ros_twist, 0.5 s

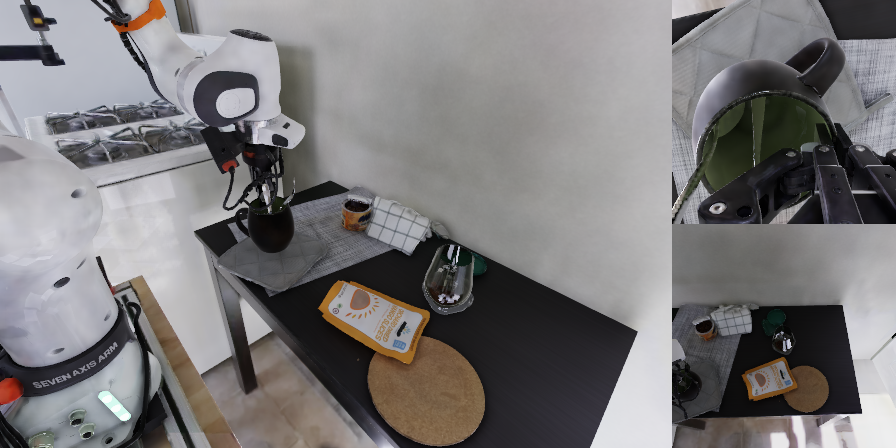R 381 195 142, 4 19 -98, 20 96 19, 8. Camera 71 -422 511, 55 64 -54, 76 -65 1

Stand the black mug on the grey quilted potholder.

twist: {linear: {x: -0.001, y: 0.011, z: -0.033}, angular: {x: 0.00, y: 0.00, z: 0.00}}
gripper: {position: 0.000}
